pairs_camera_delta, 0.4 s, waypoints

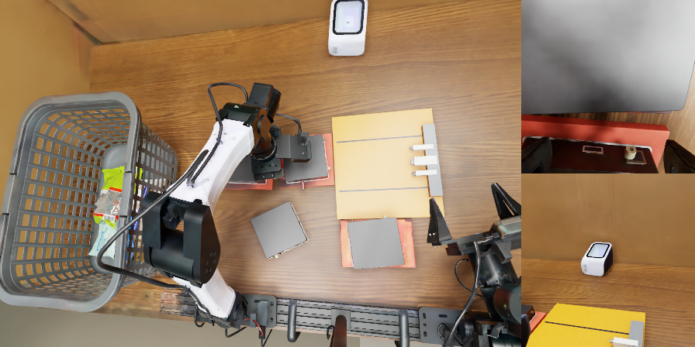R 353 42 597, -22 -94 27, 96 -25 -11, 102. L 32 -28 844, 26 26 93, 6 96 -29, 67. Camera 858, -24 -21 -95

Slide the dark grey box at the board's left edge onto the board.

R: position x=+0 y=+0 z=+0 | L: position x=-1 y=-6 z=-7 rotation rx=+1.4 ry=+0.5 rz=-0.6 grip=+1
